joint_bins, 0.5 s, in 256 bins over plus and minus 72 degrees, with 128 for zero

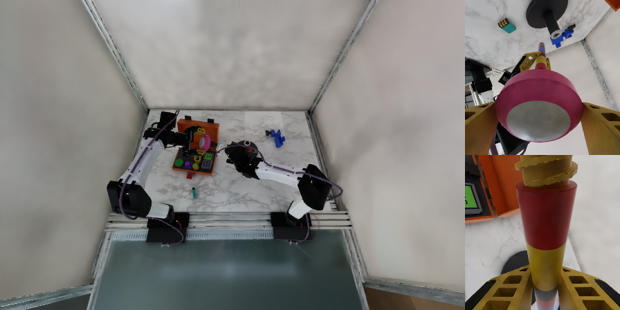R joints 56 91 58 -2 33 -39, 331 -5 178, 84 23 -49, 54 -37 75, 21. L joints -8 81 74 -51 50 -103, 299 124 262, 20 -82 -54, 93 -1 36, 76. Camera -172 13 969, 50 -2 -87, -1 -100 2

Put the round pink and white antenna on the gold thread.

128 128 128 128 128 128 0 124 129 125 135 126 123 96
